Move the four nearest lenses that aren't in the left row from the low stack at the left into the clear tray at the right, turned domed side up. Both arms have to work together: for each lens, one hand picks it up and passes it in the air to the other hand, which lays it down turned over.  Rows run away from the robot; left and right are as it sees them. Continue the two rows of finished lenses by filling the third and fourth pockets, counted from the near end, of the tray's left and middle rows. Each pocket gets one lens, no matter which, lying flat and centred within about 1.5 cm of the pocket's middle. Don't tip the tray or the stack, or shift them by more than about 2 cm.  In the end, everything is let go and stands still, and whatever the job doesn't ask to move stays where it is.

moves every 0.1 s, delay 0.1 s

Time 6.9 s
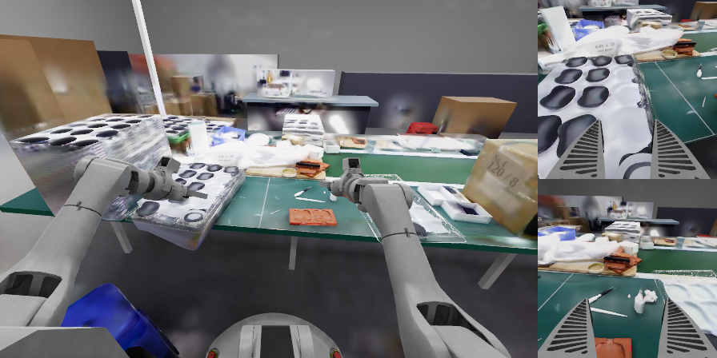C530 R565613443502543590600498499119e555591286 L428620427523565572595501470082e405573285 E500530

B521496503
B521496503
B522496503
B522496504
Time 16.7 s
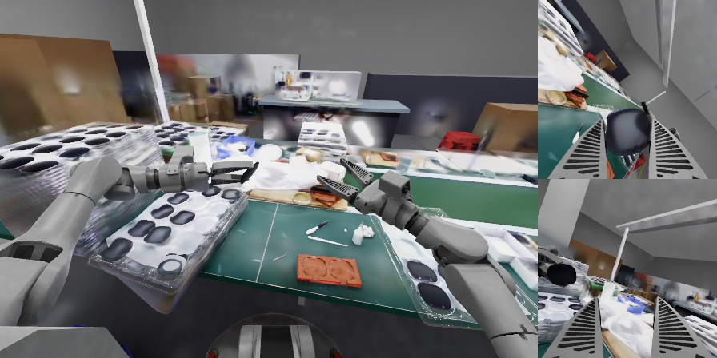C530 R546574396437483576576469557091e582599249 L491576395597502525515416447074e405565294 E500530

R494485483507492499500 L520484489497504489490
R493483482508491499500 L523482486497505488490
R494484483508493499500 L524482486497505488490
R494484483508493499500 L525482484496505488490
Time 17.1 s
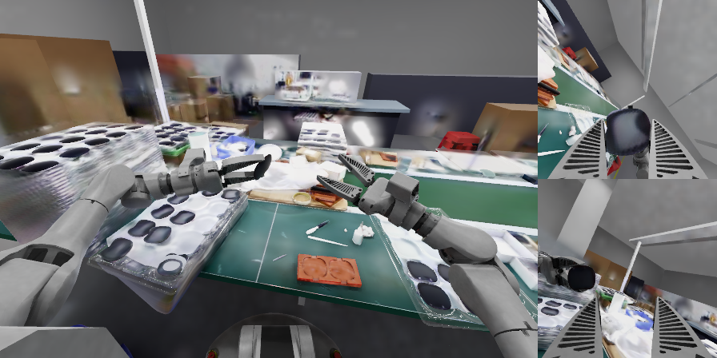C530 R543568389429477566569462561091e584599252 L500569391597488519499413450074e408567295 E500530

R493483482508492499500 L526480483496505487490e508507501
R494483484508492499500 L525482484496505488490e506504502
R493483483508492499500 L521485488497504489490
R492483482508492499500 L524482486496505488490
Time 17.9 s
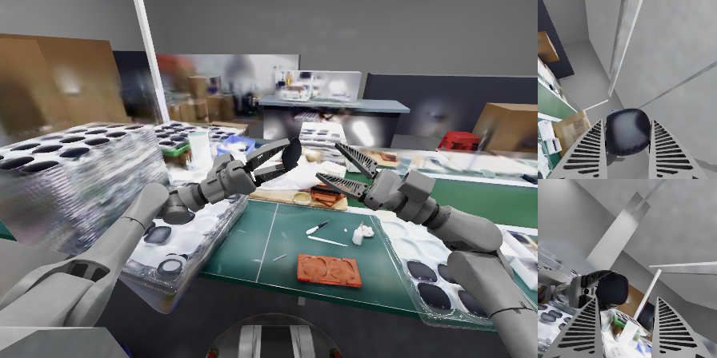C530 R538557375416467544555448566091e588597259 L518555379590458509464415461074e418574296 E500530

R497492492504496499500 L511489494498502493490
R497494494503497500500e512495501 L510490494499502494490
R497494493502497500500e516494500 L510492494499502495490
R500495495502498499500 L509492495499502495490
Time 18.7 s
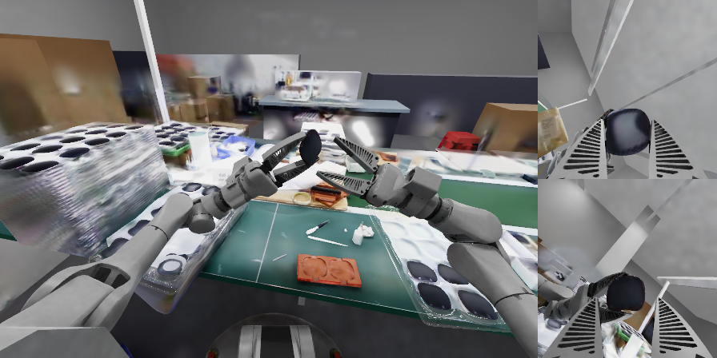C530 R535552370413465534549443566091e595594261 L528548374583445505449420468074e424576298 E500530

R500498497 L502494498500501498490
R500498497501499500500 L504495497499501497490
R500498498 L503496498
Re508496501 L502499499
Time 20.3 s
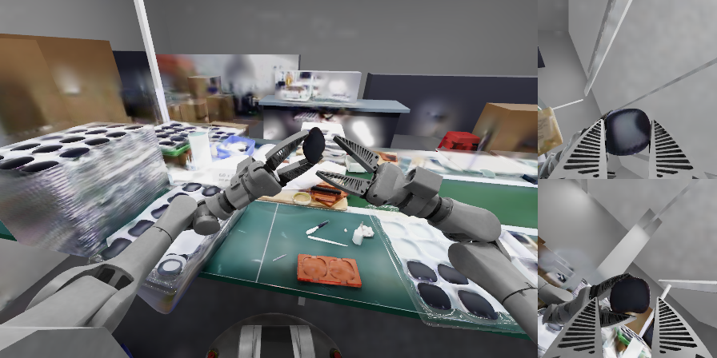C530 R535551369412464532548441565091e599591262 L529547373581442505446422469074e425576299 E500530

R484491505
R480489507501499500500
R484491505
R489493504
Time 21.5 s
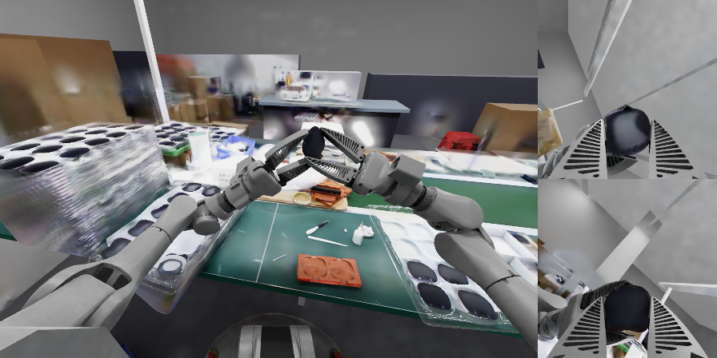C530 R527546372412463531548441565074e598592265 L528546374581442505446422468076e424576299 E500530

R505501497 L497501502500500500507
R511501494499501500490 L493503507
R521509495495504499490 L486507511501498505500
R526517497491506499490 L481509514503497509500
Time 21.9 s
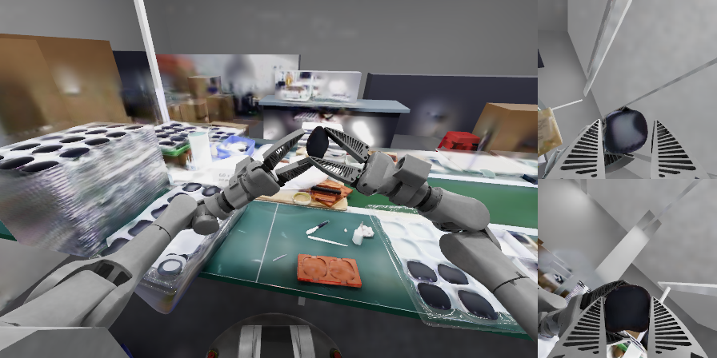C530 R531546371413464533549441564074e600591263 L527547375582443505447421469083e423574300 E500530

R528524500489506499490 L477513513504496511500
R527526501489506499490 L475514513504495511500
R527525502489507498490 L474516511504495512500
R527525502489507498490 L475517509504495512500
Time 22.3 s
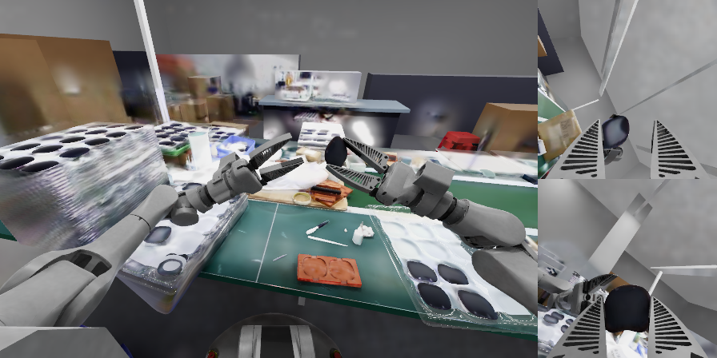C530 R545554372417471547555450566074e607588251 L517554380590457508463416461083e415568300 E500530

R526526502489506499490e508494476 L475518508504495512500
R526526502489506499490e506494478 L475519508504495512500
R526525502489507499490 L474520508504495512500e479483493
R526525502489507499490 L474519508504495512500e480483493
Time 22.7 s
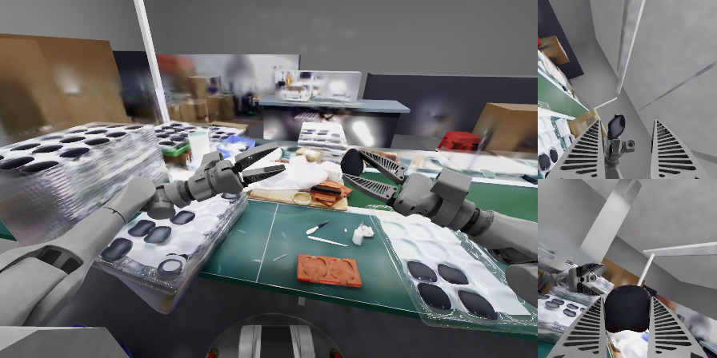C530 R556562374422480559561458567074e610585242 L508562383595472512480413455083e407564297 E500530

R526526502489506499490 L472517510504495512500
R526526502489507499490 L474517509504495512500
R526525503490507499490 L474517509505495512500
R526525502489506499490 L474518508505495512500
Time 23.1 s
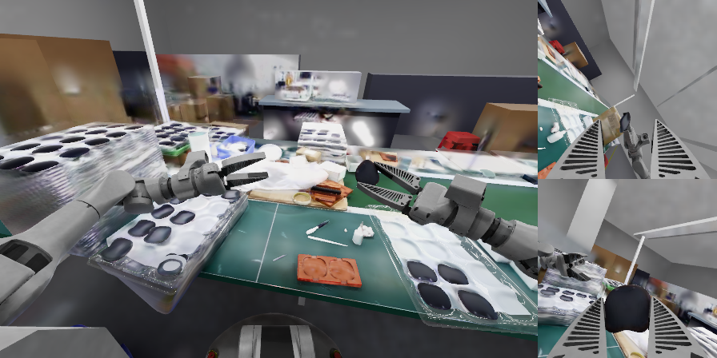C530 R567570376428489568567465565074e613582236 L499568386598486516495413450083e401559294 E500530

R527524503489507499490 L474518508504495512500
R526525502489507499490 L474518508504494512500
R525525502490507500490 L474519508504494512500
R526525502490507499490 L474520507504495512500
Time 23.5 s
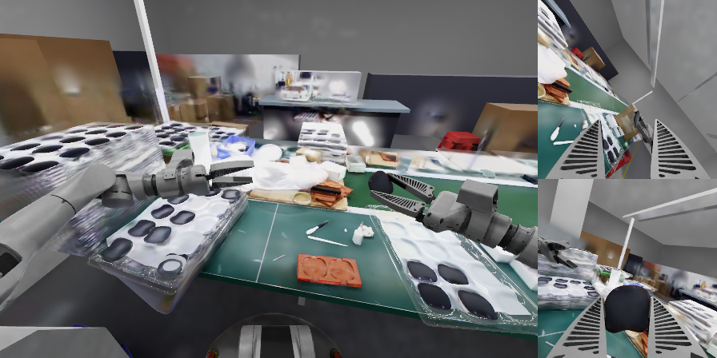C530 R579578378435499576573473562074e616578231 L489575389597501523513417446083e396554290 E500530

R526524502489506499490 L474519508504496512500
R526524502489506499490 L474518509504495512500
R526524503490507499490e502496496 L474517509505495512500
R527525503490507499490e502497497 L474519507505495512500
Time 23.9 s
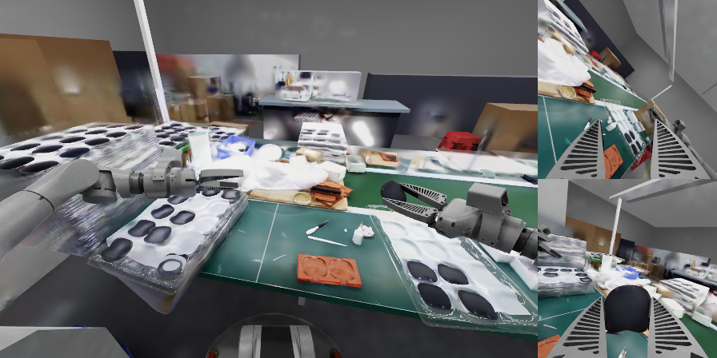C530 R592588380444512582580481557074e618575228 L477584392594518530533425443083e391550286 E500530

R527524503490507499490 L474519507504495512500
R527524503489507499490 L474520507504495512500
R528524503489507499490 L473518508504495512500
R528524503490507499490 L474518507504496512500
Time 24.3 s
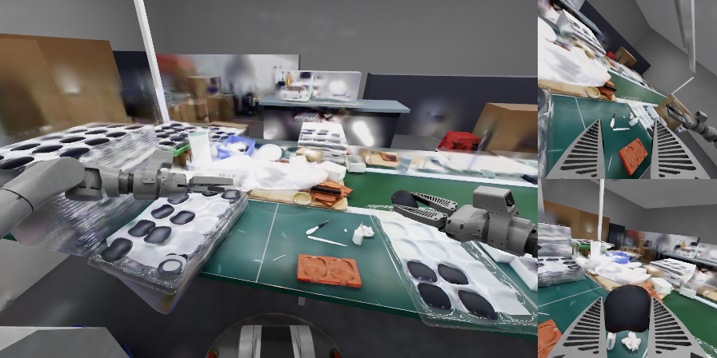C530 R602595382452523585585487552074e620573228 L469590395588530537547434442083e389548282 E500530

R528524503490507499490 L474518507504496511500
R528524503489507499490 L474518507504495511500
R528523503490507498490 L474519507504495512500
R528523503490507498490e505497510 L475519506504496512500
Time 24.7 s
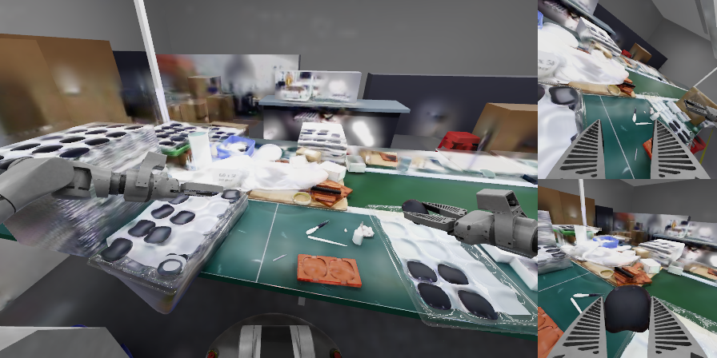C530 R615605383463537585590492543074e623570230 L457599398578543545562447442083e386545278 E500530

R528521504490507499490e505497513 L475518507504496512500
R530519505491507499490 L474518507504495512500
R528520505491507498490 L474518507504495512500e497502489
R528520505490507498490 L475519506504496512500e498504490
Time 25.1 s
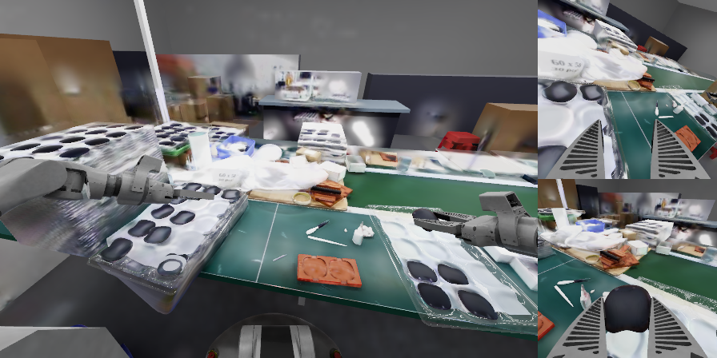C530 R627614385472549582594496534074e625568235 L446605402566553553574463444083e385544274 E500530

R528519505490507499490 L478521504503496511500
R529519506490507499490 L477520505504496511500
R528519506491507498490 L476518506504496511500
R528518506491507498490 L476518506504496511500
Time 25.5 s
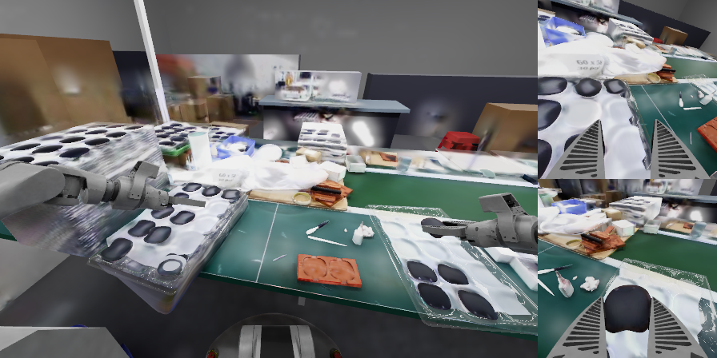C530 R639624386481561577597499525074e627565243 L436614404554560559582478448083e384545271 E500530

R524520505491507499490 L477517506504496511500
R521517506493506498490e499502523 L480515505503496510500
R515510506495504498490e497504518 L485510504502497507500
R510509505496504499490 L489506503502498505500
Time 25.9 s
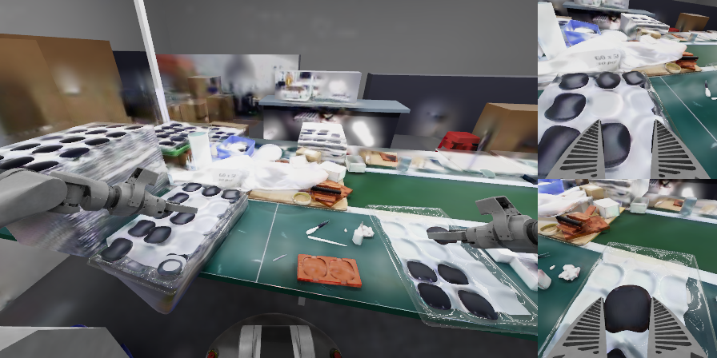C530 R646632387488570570599500517074e628565251 L428620406542564564587491452083e383545269 E500530

R507510503497504499490 L491505503502499504500e501507497
R506510502497503499490 L493504502502499503500e501508497
R504510501497502499490 L498506499500499502500
R505506501498502499490 L497506500
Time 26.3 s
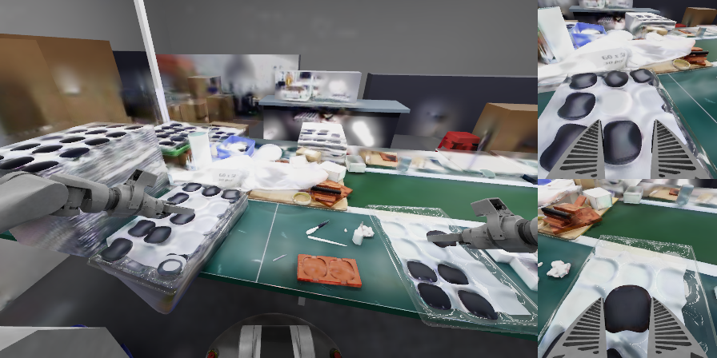C530 R648637388491573568599500513074e627566255 L425621407537565567588497453083e384547268 E500530

R504505501498502499490 L497504501501500501500
R503507499 L497502501501499501500
R502506500498501500490 L497502501501499502500
R502507499498502499490 L497502501
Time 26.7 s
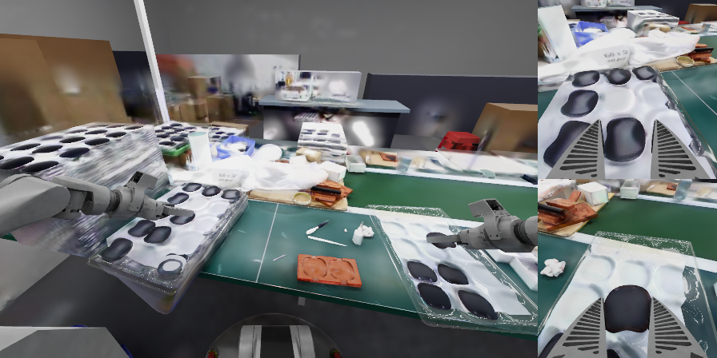C530 R648640388492575566599500511074e626567256 L424623407535565568589499454083e384547268 E500530

R502504500 L497503500
R500503500 L499502500
hold
hold
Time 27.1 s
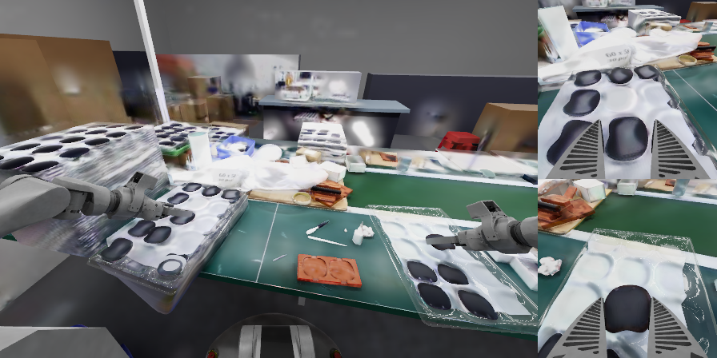C530 R649641388494575566600500509074e626567257 L423623407535565568589500454083e384547268 E500530

hold
hold
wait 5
R500503500499500500490 L502504499
R500507500 L505508497500501501500
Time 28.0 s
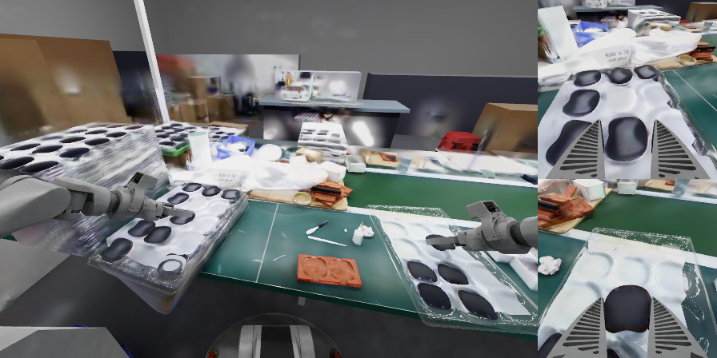C530 R649641388494576565600500509074e626567257 L423624407535565568589500454083e384547268 E500530

R500509501 L503512498
R499512501 L501512500
R498511501 L500511500
R498509501 L500509500
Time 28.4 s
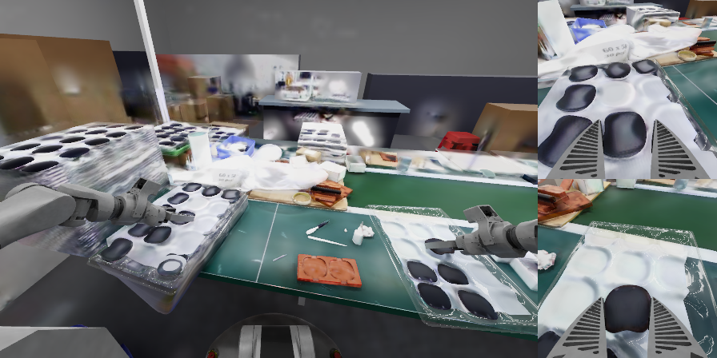C530 R650646388495576564600499509074e625568258 L424628407535565567588501453083e384549268 E500530

R498506501 L498507501
R498503501 L497504502
R498500501501499501514 L498500502500500500478
R498500501500499501510 L499498502501500500478
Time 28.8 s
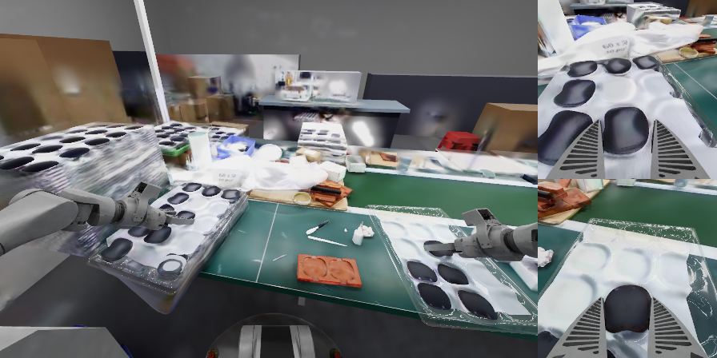C530 R649648388494576565600500509076e624569259 L423631407535565567588501453075e385550269 E500530

R498500501500500500507 L500498501501500500488
R499498501 L499499500500500500488
L499498501500500500488
R498502498 L499498501
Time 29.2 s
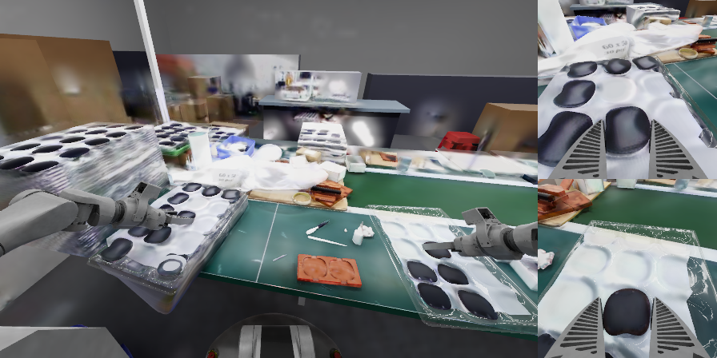C530 R649648389494576565600499509082e624569259 L423631407535565567588501453075e385550269 E500530

R498495499 L500493500
R499489499 L500487500
R498475499504496501500 L507476498498502494490
R495465499509493501500 L513468495496504489490
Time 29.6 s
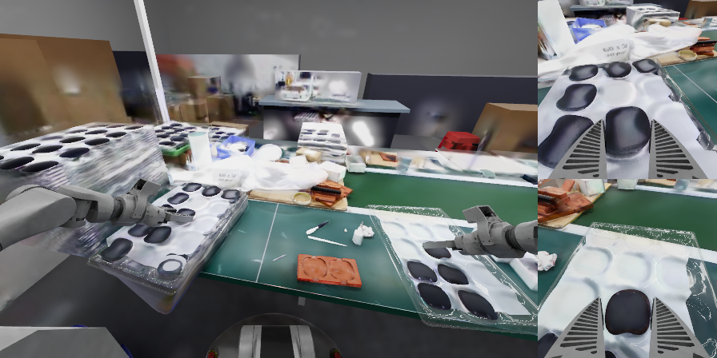C530 R649644389493575566599500510082e625568257 L424628407537565567588499452075e384549269 E500530

R484460496512490501500 L521463494495505485490
R473462492513488502500 L529463492495506483490
R463469488513488502510e495508464 L534466490495507483490
R458475487513488501510 L538469489495507483490
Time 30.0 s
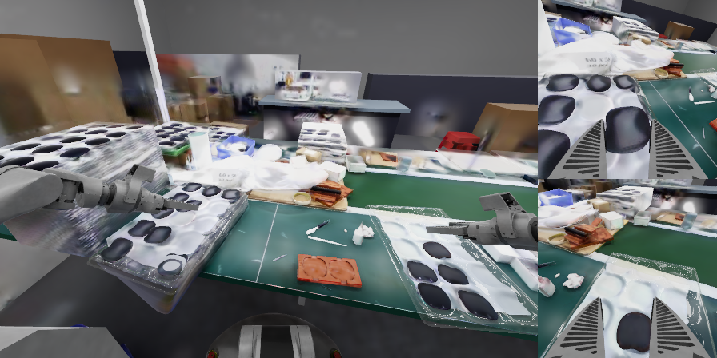C530 R643624389482561577597498524084e627566247 L435614403555559558581477446074e384546271 E500530

R459481489511490502506 L534474491495505484490e504507509
R465482491510492502500 L529478492496504486490e505508508
R468482493510492501500 L528480492496504488490
R469481494510492501500 L527479492496505488490
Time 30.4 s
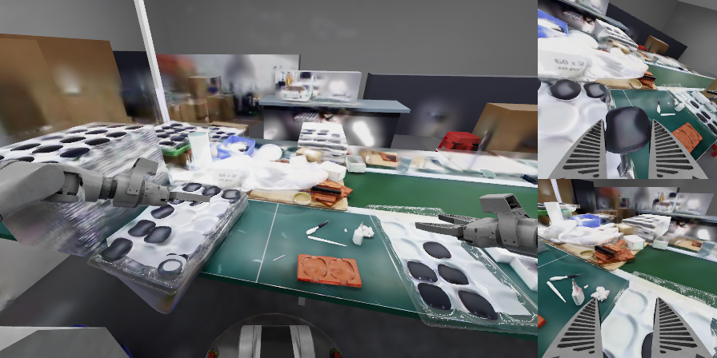C530 R626614385469546583593495538091e623570236 L449604399572549549569456442074e386548275 E500530

R470479494510492501500 L527479492496505487490
R470478494510492501500 L527479493496504487490
R469478495510492501500 L528480492496505488490
R469478495511492501500e488513493 L528480491496505488490
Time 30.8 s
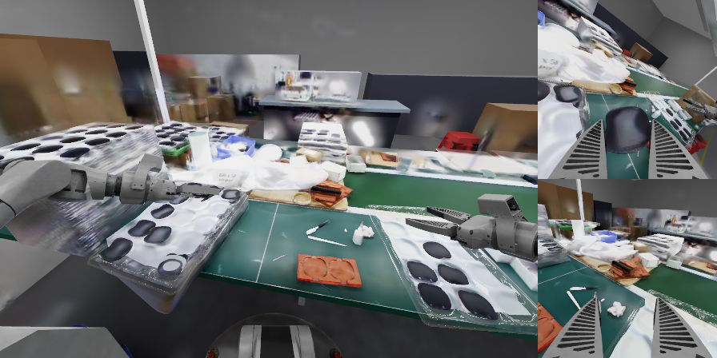C530 R614606383458534584588491547091e620574231 L460597395583538541556442441074e388549279 E500530

R469479495511492501500e487514495 L527478492496504488490
R469476496511493502500 L527479491496505488490
R469474497511493502500 L528480491496505487490
R469476496511492501500 L527478492496504487490
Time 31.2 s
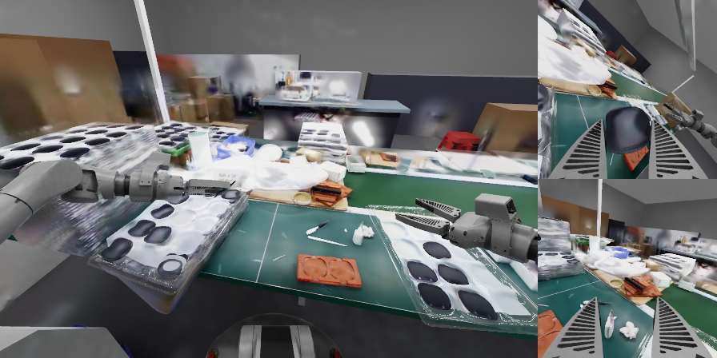C530 R601598380449521583583486554091e616578230 L470589392591525534541430441074e390552282 E500530

R469475496511492501500 L528480491496505488490
R470475496511492501500 L528480491496505488490
R470476496511492501500 L527478492496505487490
R471475497511493501500 L527479491496505487490
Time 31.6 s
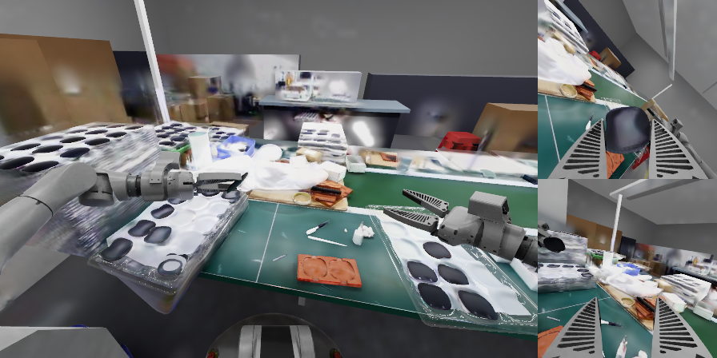C530 R588589378439508579576479561091e613581231 L481581389596511527524421443074e394555286 E500530

R471475497511493501500 L528479491496505487490
R471475496511492501500 L528479490496505488490
R471475496511492501500 L527479491496505488490
R471475496512493501500e487513514 L527480491496505487490
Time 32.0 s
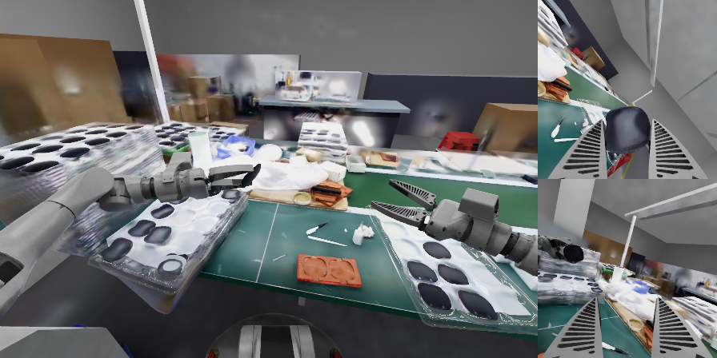C530 R578582376431498573570472565091e610584234 L491574386598497521509416446074e397559289 E500530

R471475496512493501500e486513515 L528479490496505487490
R472474496511493502500 L528479490496505488490
R472474496511493501500 L527481490496505488490
R471475496511493501500 L527482491495505488490
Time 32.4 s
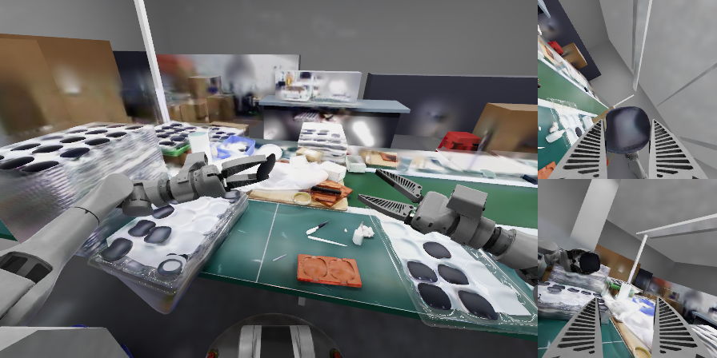C530 R566573374424487564564464568091e606588240 L501566382597481515491414451074e403564292 E500530

R471475496511492501500 L527481490495505487490
R471475496512492501500 L527481490496505487490
R472474497512493501500 L527481490496505488490e516508508
R467471496513492502500 L531476490495506485490e520509509
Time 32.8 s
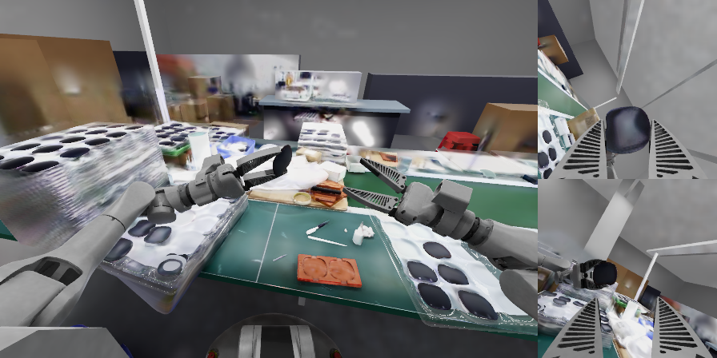C530 R552564371417476551556454569091e602591249 L514558378593463509470414459074e411570295 E500530

R462468494514490502500 L534473491495506484490
R467470495513492501500e495500528 L531474490496505485490
R474473497512494501500e500497524 L526478491497504487490
R485480498508496501500 L517486495497503491490
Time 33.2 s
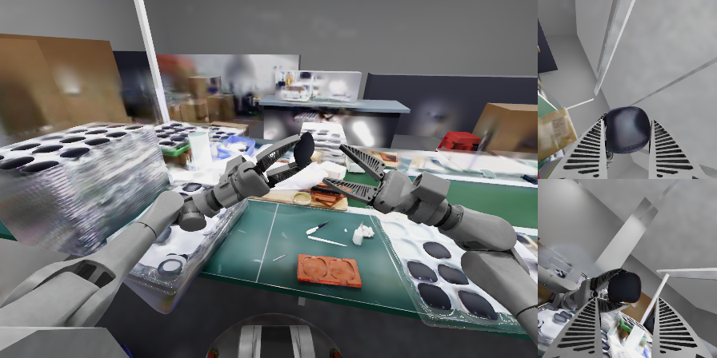C530 R537555369412467535548444567091e598593258 L526549374584446505451420466074e420574298 E500530

R493485499505497501500 L510490497498502494490
R497492499503499501500 L504494499
R499495500 L501497500
R500497500e505497501 L500498500
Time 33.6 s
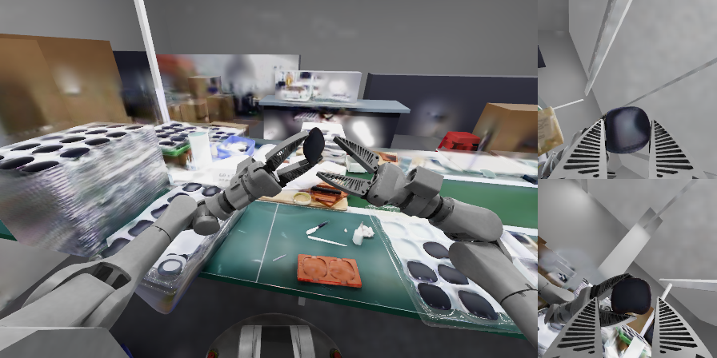C530 R535552369412465532547442566091e598592261 L529547373582442505446421469074e424575299 E500530

R500498500e505497501 L500498500
R502497500 L500498500
R502497500 L500498500
R501497500 L500498500
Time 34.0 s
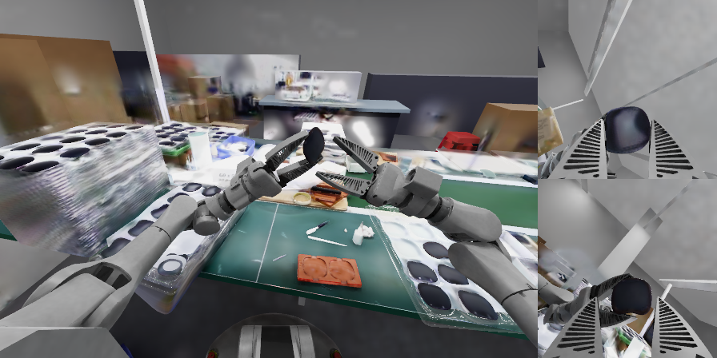C530 R535552369412465532547441566091e599592261 L529547373581442505446422469074e424575299 E500530

R501498500
hold
hold
hold
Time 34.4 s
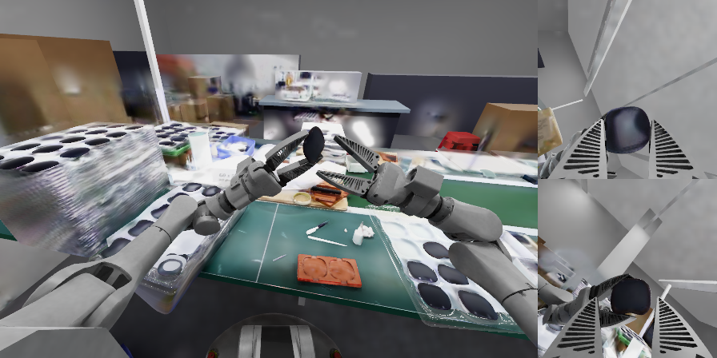C530 R535551369412465532548441565091e599592261 L529547373581442505446422469074e424575299 E500530

hold
R495497502499500499500
R490493504
R484492506499501497500
R481490509498502496500
R484491506498502497500
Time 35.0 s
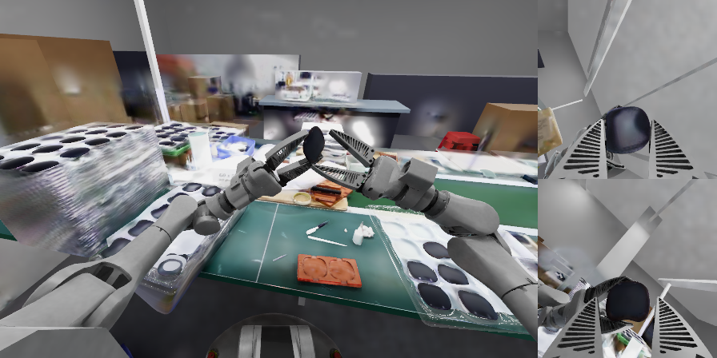C530 R531548371412467534548441565091e600591262 L529547373581442505446422469074e424575299 E500530

R489495504
R494500502499501499471
R497502501499500499471
R499502500499500499487
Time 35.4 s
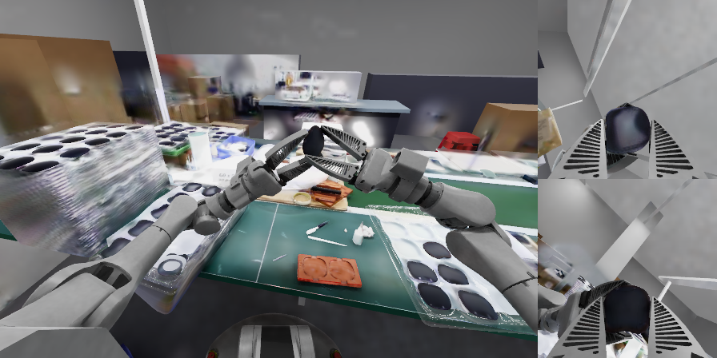C530 R528545372412469535547441565072e601591262 L528546374581442505446422468074e424575299 E500530

R500502501499500499491 L500501498
R500502501499500500491 L500501498
R500502501499500500491
L500501499500500501514
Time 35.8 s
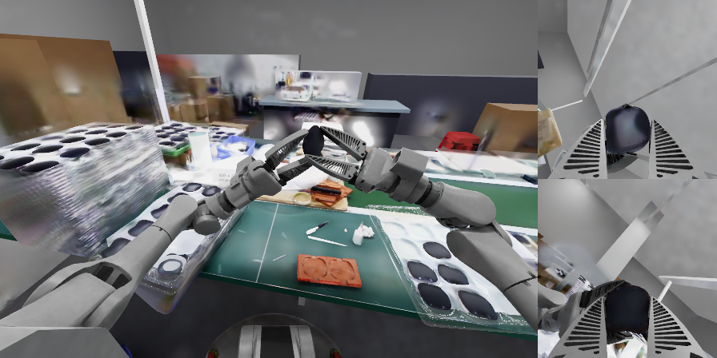C530 R528545372412469535547441565072e601591262 L528546374581442505446422468074e424575299 E500530

L500501499500500501511
R505503498 L496503502500501501508
R510503495 L491504507
R518510496495504499490 L483508512500497506500
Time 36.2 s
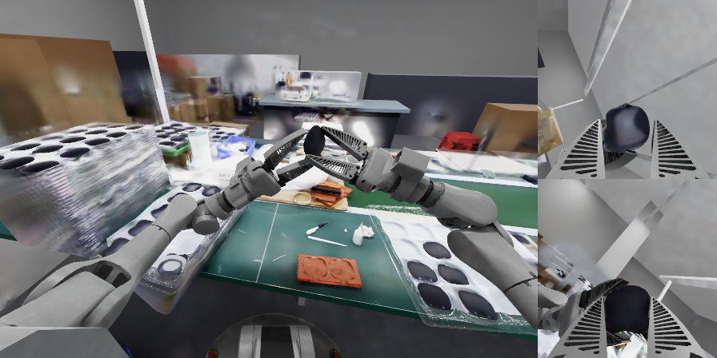C530 R530546372412469536547442566072e602590259 L527547375582442505446422469083e422574299 E500530

R524517498492507499490 L477512513501494511500
R525525499489507499490 L472516509501493513500
R524528501488507499490 L471520506501492514500
R524528502488507499490 L470522502501492514500
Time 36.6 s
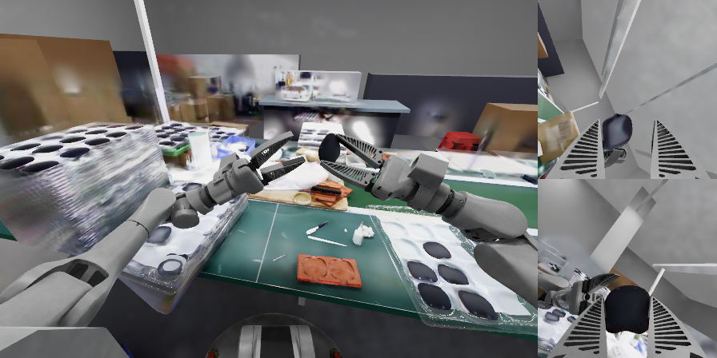C530 R540552373416475549554449567072e606588250 L517552379589457512464415463083e413572295 E500530

R524528503488507500490 L470522500500493514500e467489476
R524528503488507500490 L471523499500493515500e468486477
R523527503489507499490 L469523502501492515500
R523527503489507499490 L469522501501492514500
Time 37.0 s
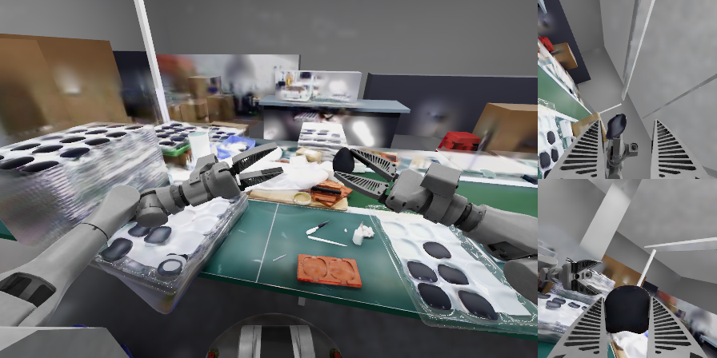C530 R550561375421483559560458568072e610586242 L507559380594473520482410460083e403569286 E500530

R524527503488507500490 L470522501501493514500
R524527503488507500490 L470522501501493515500
R523527503489507499490 L469521501501492515500
R523526503489507499490 L470522501501492514500
